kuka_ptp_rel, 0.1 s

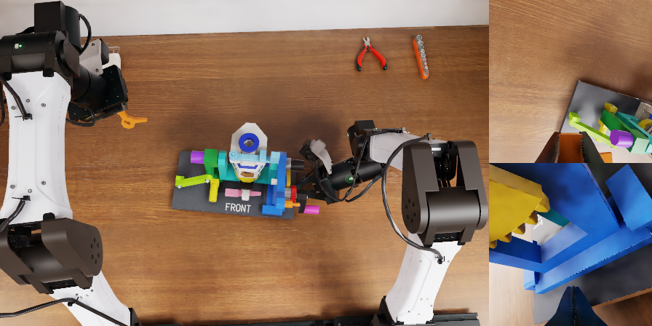R joints 1 123 65 -48 -59 -59, 301 -100 29, -15 86 -49, 70 -26 -67, 0. L joints 4 111 120 -84 13 -11, 415 244 239, 24 -22 -95, 20 -94 27, 13. Camera 33 35 906, 36 -2 -93, -4 -100 1

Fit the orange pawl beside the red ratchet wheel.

L: PTP_REL {A1 -1.68, A2 -0.25, A3 0.44, A4 0.20, A5 -0.22, A6 1.42}
L: GRIP(0.0)
